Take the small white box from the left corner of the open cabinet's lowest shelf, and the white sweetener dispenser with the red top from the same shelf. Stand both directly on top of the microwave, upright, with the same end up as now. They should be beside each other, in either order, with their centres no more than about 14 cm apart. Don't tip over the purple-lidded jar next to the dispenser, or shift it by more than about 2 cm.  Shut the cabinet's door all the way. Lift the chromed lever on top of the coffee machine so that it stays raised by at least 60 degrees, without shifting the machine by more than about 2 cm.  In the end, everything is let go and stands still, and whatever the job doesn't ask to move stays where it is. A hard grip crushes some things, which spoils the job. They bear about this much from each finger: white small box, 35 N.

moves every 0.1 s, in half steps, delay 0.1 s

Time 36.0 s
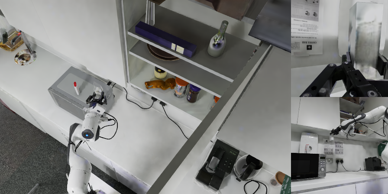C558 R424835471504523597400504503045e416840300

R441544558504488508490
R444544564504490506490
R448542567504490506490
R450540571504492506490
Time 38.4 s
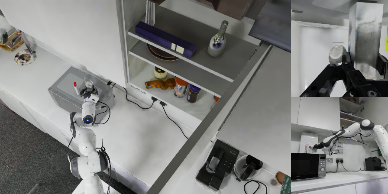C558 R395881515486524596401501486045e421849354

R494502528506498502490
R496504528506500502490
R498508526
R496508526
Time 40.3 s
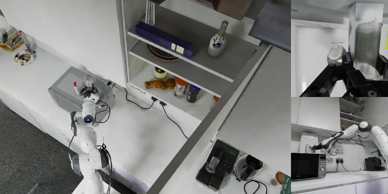C558 R394881519486520597401501486044e421852359

R500508498496500502530
R500508498496500502530
R500496496500500500521
R502482494502500500511
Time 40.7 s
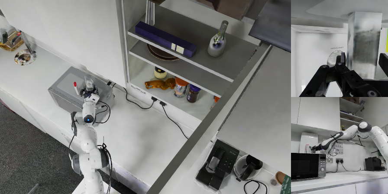C558 R394885520486522597401500485072e421853360

R502476494
R502478492
R503482492
R502490494
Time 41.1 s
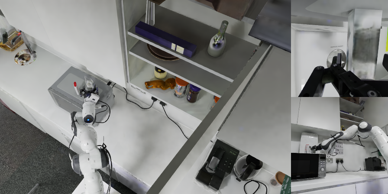C558 R394882520486520597401500485073e421852359

R502498496
R502504496
R502508496
R502508496
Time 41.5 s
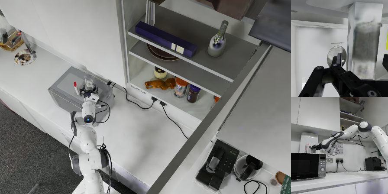C558 R394882519486520597401500485073e421852358

R504502474
R507496451
R513486425
R516478407
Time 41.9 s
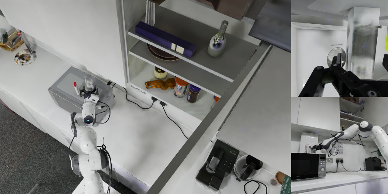C558 R394882516486521597401500485073e422850355

R516474395498500500500
R515474389
R517474385
R517478387496502498500
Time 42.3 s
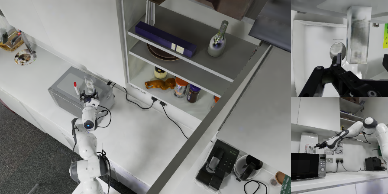C558 R397878503485522596401500485073e422844343

R529482390494506498500
R540486395490510501500
R546488401488514501500
R563492412488520501500
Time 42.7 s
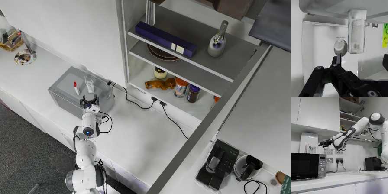C558 R402875489488525596401498488073e420840328

R573496421486524501500
R580500429486528503500
R580504437484530505500
R579506441484530505500
